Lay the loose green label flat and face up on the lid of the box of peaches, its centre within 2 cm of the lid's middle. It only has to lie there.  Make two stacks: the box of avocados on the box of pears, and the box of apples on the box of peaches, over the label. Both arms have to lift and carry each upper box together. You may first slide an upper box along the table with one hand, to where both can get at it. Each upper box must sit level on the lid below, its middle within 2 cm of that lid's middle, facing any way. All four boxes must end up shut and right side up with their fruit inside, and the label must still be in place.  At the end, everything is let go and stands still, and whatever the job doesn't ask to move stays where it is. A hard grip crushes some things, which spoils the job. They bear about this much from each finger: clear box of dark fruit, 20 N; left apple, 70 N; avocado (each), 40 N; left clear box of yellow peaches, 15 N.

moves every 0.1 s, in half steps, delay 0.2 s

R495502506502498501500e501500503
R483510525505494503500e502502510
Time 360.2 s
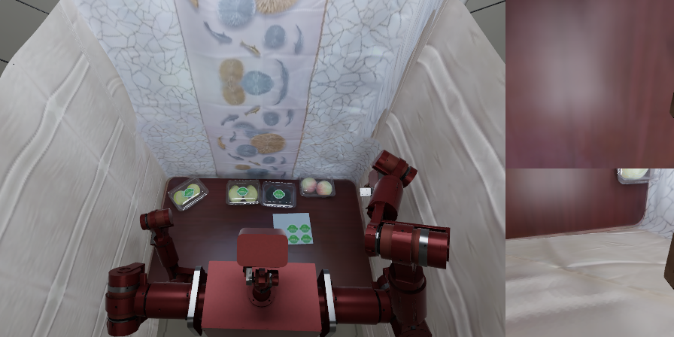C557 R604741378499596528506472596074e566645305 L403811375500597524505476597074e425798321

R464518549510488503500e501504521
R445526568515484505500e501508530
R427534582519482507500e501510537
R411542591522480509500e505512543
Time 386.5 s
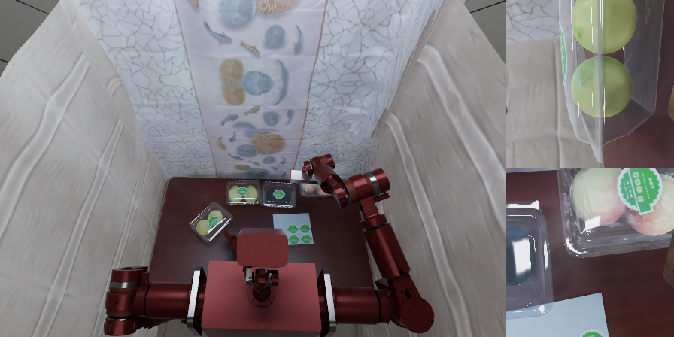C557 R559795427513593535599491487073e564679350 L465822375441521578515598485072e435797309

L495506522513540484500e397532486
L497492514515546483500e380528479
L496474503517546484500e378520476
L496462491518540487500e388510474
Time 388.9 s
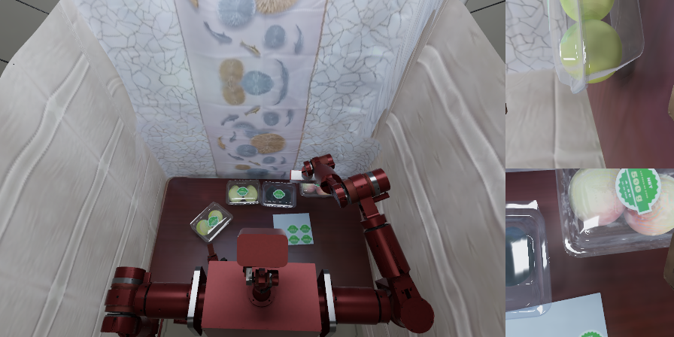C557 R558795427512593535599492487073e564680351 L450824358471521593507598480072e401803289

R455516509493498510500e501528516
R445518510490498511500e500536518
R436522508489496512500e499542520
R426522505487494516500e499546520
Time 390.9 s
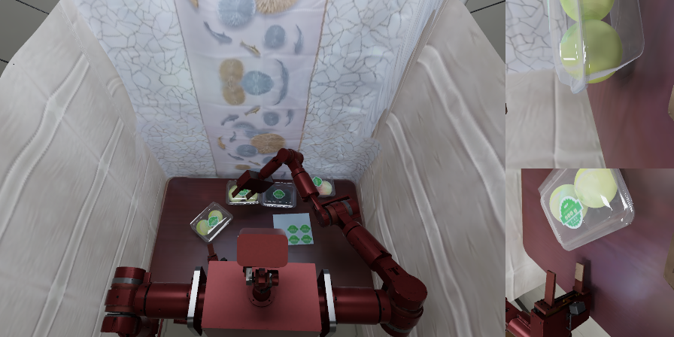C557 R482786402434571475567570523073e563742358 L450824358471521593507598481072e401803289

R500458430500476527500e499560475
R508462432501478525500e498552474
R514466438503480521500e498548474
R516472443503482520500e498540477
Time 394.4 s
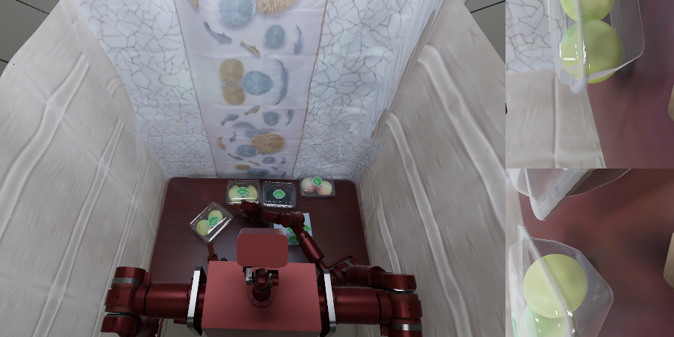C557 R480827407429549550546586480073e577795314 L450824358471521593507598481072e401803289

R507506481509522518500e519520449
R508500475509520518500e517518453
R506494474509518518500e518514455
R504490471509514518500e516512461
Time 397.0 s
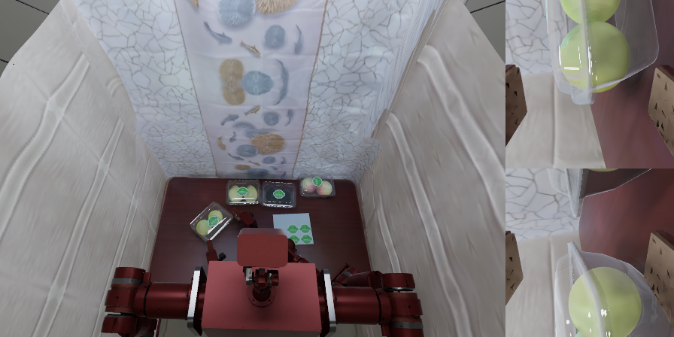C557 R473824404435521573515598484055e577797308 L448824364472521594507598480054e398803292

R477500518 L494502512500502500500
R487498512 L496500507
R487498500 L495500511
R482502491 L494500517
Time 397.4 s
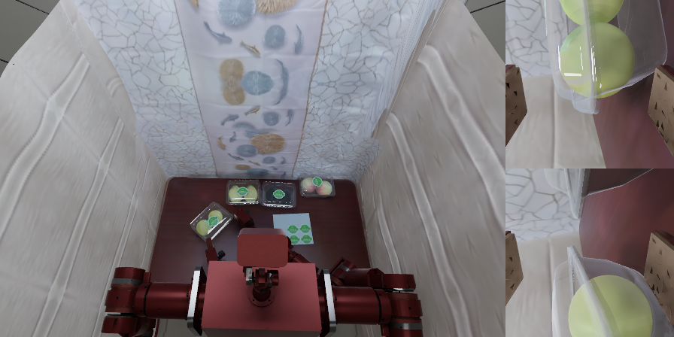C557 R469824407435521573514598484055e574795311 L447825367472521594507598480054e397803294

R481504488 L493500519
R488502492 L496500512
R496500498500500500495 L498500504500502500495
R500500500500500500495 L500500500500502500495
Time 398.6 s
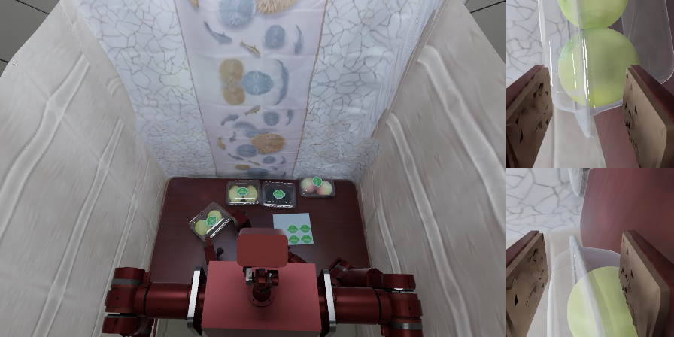C557 R466824405435521573514598484027e571794311 L446825370473521594507598480026e395802295

R500500500500500500490 L500500500500500500490
R500500500500500500490 L500500500500500500491
R500500500500500500492 L500500500500500500493
R500500500500500500495 L500500500500500500494
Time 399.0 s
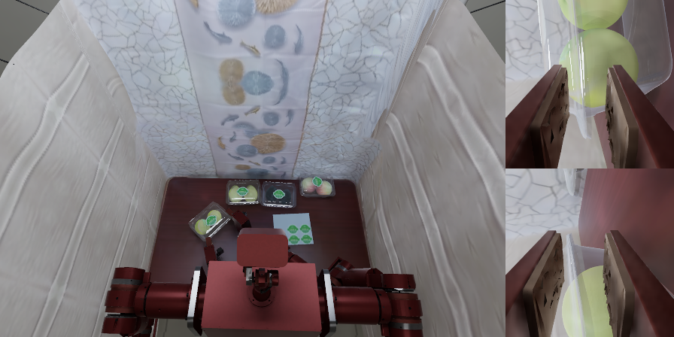C557 R466825405435521573514598484016e571794311 L446824370473521594507598480014e395802295

R500500500500500500495 L500502500500500500495
R500500500501500498505 L500502500500500500495
L500500500500500500505
hold
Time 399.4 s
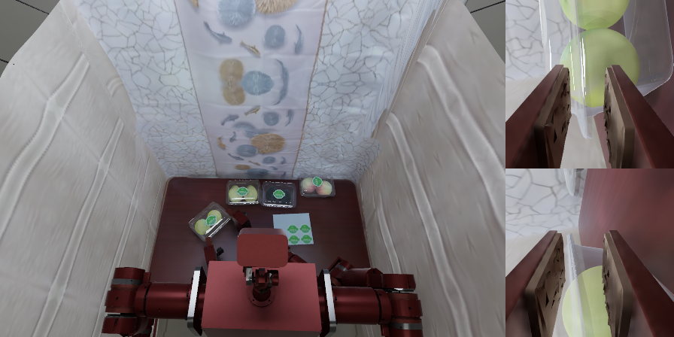C557 R466825405435521573515598484016e571794311 L446824370473521594508598481014e395802295

hold
R502494501503500504500 L504494502
R504488502505500507500 L505488503
R508478506514500512500 L508480506
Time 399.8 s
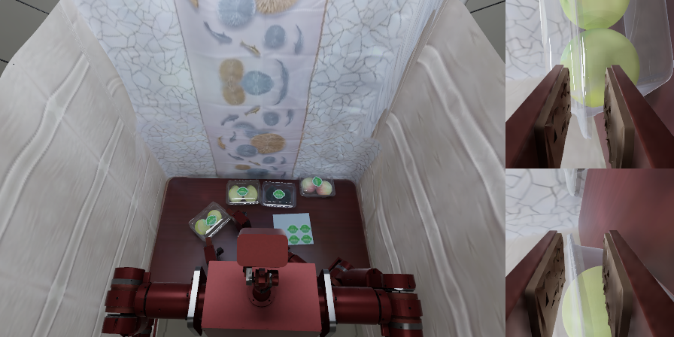C557 R466825405435521573514598485015e572794312 L446824370473521594508598481013e395802296

R512470508522500518500 L510474507
R512462511524500519505 L512466508
R512458511524500519500 L513460509
R508472506514500512500 L509476505
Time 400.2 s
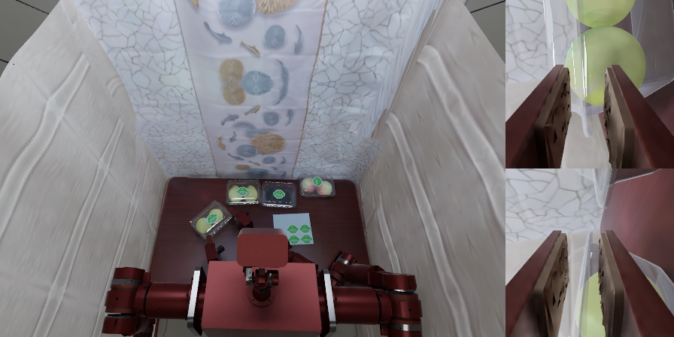C557 R469820407433504574502600497012e576793318 L448819372473521594506598480013e397802297

R503490504 L502494501
R500500500
hold
hold
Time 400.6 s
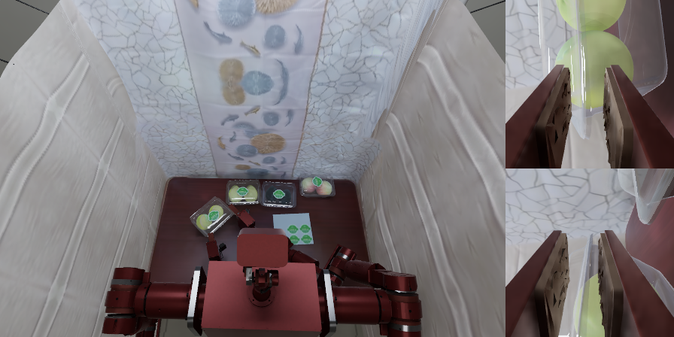C557 R470817408433496574497600504012e577792320 L449816372473521594507598480013e398803298

hold
R507458504 L506458505
R514416507 L513416509
R538418517499506502500 L531418523501506498500
R559434526497512501500 L544432536501512498500
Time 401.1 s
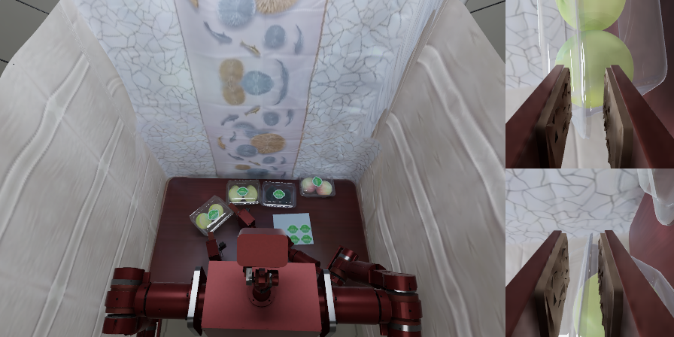C557 R471807408433495574498600504012e579794318 L450807373473521594506598480013e400802300

R550464521497510501500 L536460530500512500500
R534488513499506502500 L524484519500508500500
R525496508500506500500 L519494516500506500500
R526494511500506500500 L519494516500506500500
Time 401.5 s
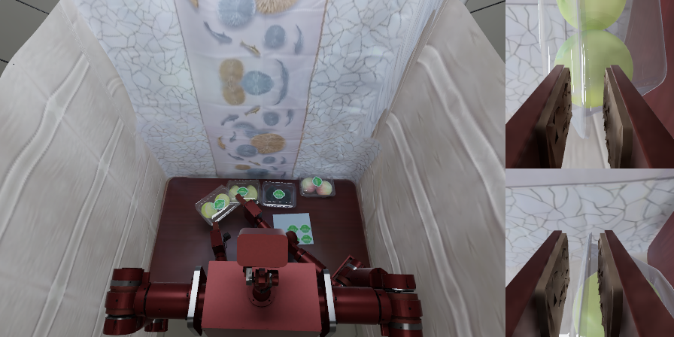C557 R480799412438496578498600504012e583797312 L457798379480521596506598480013e404802305

R526494511500506500500 L519492516500506500500
R526494511500508500500 L519492516500508500500
R525496508499506502500 L517494515500508500500
R525498508499506502500 L517496515499506502500
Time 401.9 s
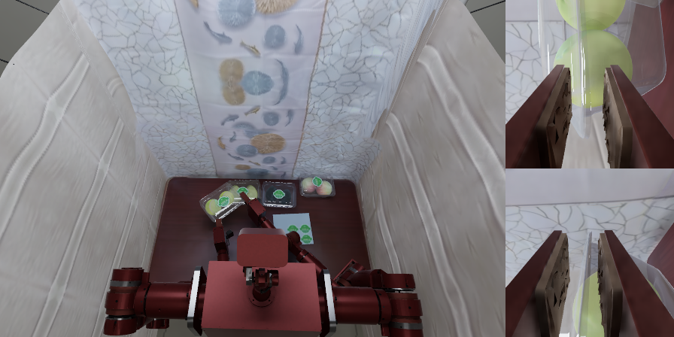C557 R486797414442495581498600504011e583799309 L461797382484521597505598479013e404802308

R527498509500506500500 L519498516499506502500
R526498511500506500500 L520498517500506500500
R526498511498508499500 L520496517500508500500
R527498509498508499500 L520496517500508500500
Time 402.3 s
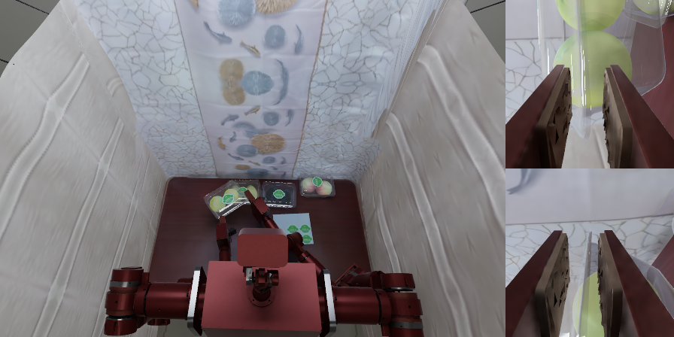C557 R491797416446495584498600504011e583800306 L465796385489521597504598479013e405801310

R527498509500506500500 L519498516500508500500
R525500508500506500500 L518498514500506500500
R526500506500506500500 L520498514500506500500
R528500507500506500500 L521498515500506500500
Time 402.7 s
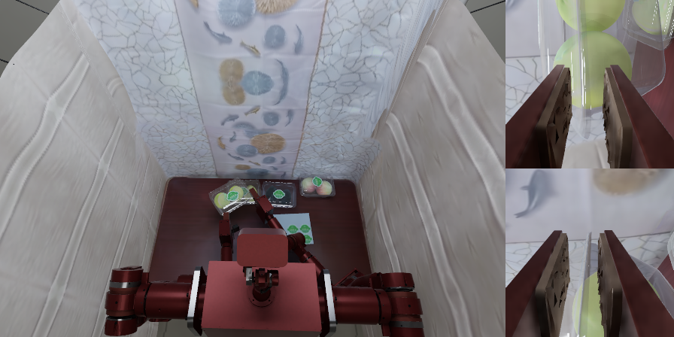C557 R496796419450496587498600504011e583800303 L469795389494521598503598479013e405800313

R528500507500508500500 L522498514499508502500
R526500506500508500500 L520498513499508502500
R526500506500506500500 L521498515500506500500
R528498507500506500500 L521498515500506500500
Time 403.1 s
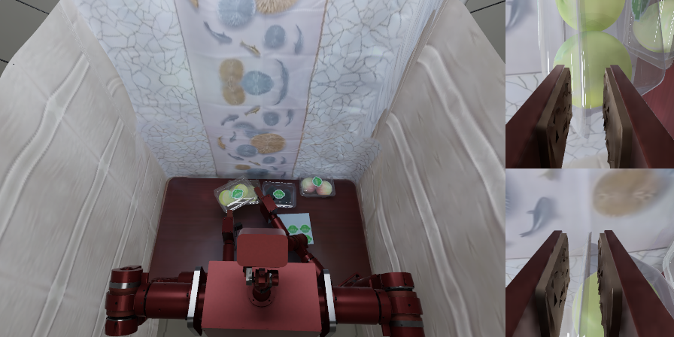C557 R502796420455496589498600504011e582801300 L473795391499522598502598478013e406799316

R526500506500506500500 L520498513500508500500
R527502505499506502500 L520498513500508500500
R527500505500508500500 L522500514500506500500
R529500506500508500500 L523500512500506500500
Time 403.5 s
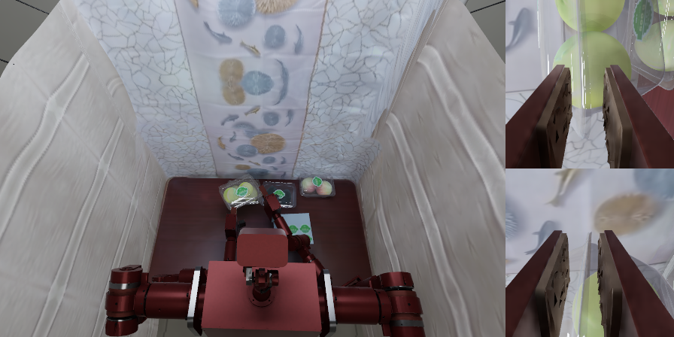C557 R508796421459495591499600504011e582801298 L478795394504522597501598478013e406799318

R528500503499506502500 L523498512500508500500
R529500504500506500500 L523498512500508500500
R529502504500506500500 L522500514499506502500
R525502504500506500500 L520500513499506502500
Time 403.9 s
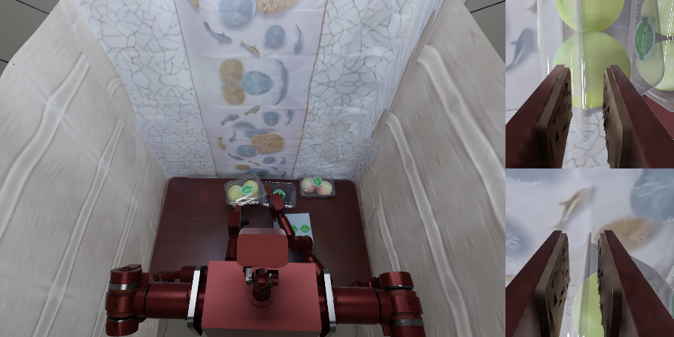C557 R514795422464495593499600504011e582802296 L482795397509522597500598478013e407798321

R525500504500506500500 L521498511500508500500
R528500503500508500500 L521498511500508500500
R528500503500508500500 L523500512500506500500
R528500503500506500500 L523500512500506500500
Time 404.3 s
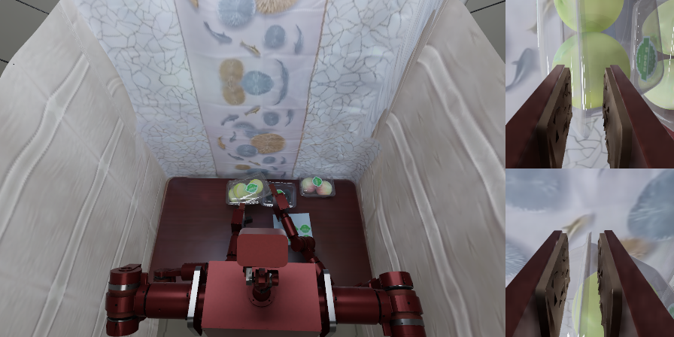C557 R520795423468495595499600505011e581802293 L487795399514522596499597478013e408797323

R528500503498506499500 L524500510500508500500
R529502504498506499500 L523500512500508500500
R525502504499506502500 L521500511499506502500
R526500502499506502500 L523498512499506502500
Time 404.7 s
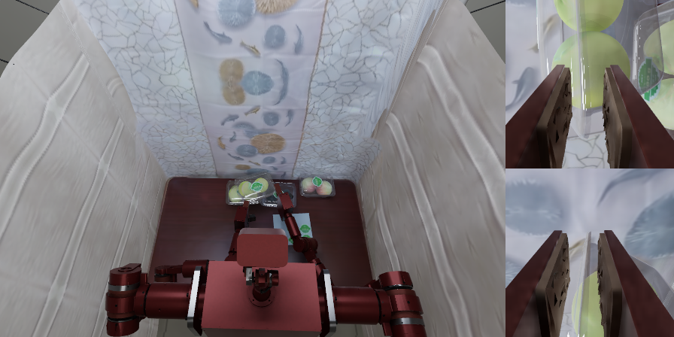C557 R526796424473496596500600504011e580802291 L492795402519523596497597477013e409795326

R528500503500508500500 L526498511500508500500
R528502503500508500500 L526500511500508500500
R529500501500506500500 L523500512502506501500
R529500501500506500500 L524498510500506500500
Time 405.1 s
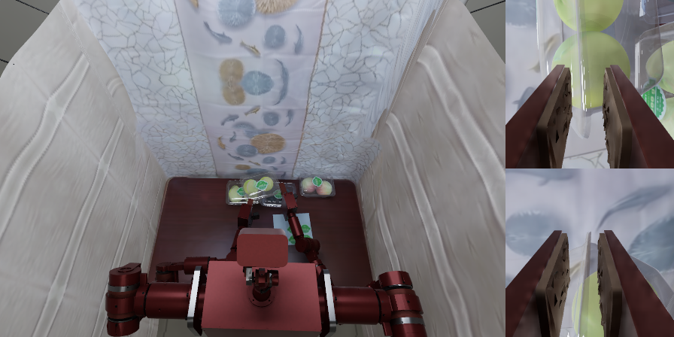C557 R532796425478496597499600504011e580802289 L496795404523523594496597477013e410794328

R528502503500508500500 L524500510500508500500
R526502502500506500500 L522500509500508500500
R526500502500506500500 L523498512500506500500
R528500503500506500500 L526500511499506502500
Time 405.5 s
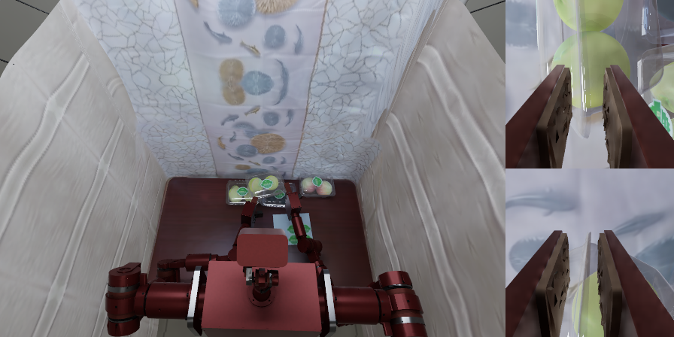C557 R537795425482496598500600504011e579802287 L501795406528523593495597478013e412793331

R529502501500506500500 L526500511499508502500
R529502501500508500500 L526500511500508500500
R529502501500508500500 L524500510502508501500
R529500501500506500500 L524500510502508501500
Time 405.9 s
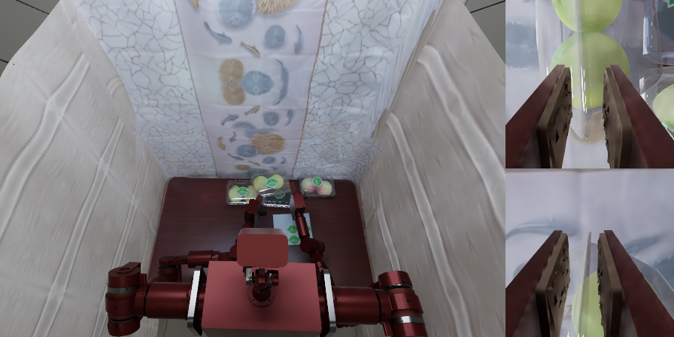C557 R544796426487496599500600504011e579802286 L507795409533523592494597477013e413791334

R526500502500506500500 L524500510500506500500
R526502502500506500500 L524500510500506500500
R529502501500506500500 L524498510499508502500
R529500501499508502500 L526498511499508502500
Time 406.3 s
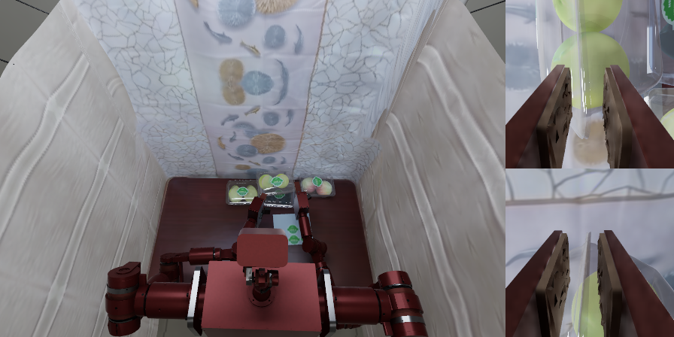C557 R549796426492495600500600505011e578802285 L512795411537523590493597478013e415790336

R529502501499508502500 L526500511500506500500
R529502501500506500500e504502497 L526500511500506500500
R529500501500506500500 L527500509500508500500
R527500500500506500500 L524500510502508501500
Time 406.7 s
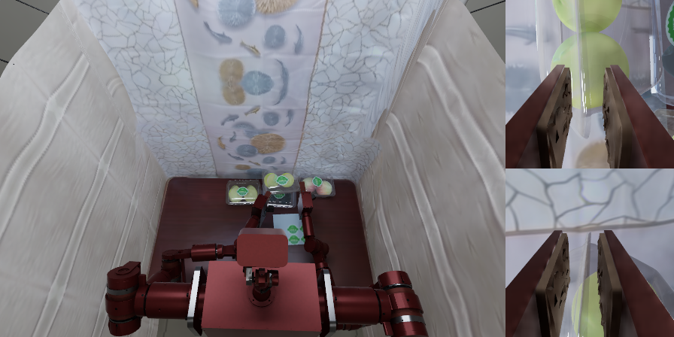C557 R555796426497496600500600504011e577802284 L517795413541524588491597478013e417788338

R527502500500508500500 L524500510502506501500
R529502501500508500500 L527500509500506500500
R529502501500506500500 L529500510500508500500
R527500500500506500500 L528500512499508502500e509482522
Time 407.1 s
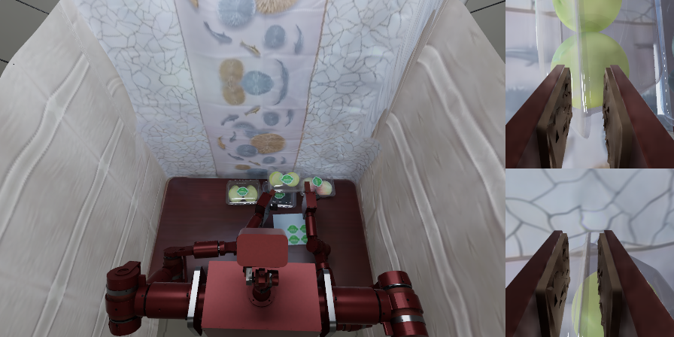C557 R561796426502496600501600504011e577802284 L522795415546524586490597478013e418786341

R529500501500508500500 L526500511499508502500e509480522
R529502501500508500500 L526498511500508500500
R524502501499506502500 L524500510500506500500
R527502500500506500500 L527500509502506501500
